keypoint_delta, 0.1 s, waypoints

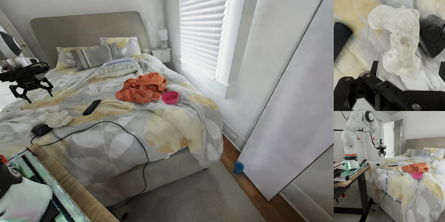R -706 295 590, -1 100 0, -75 0 -66, 88. Camera 458, -5 58 81, 100 8 0

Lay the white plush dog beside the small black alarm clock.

R501497499497501495504500501
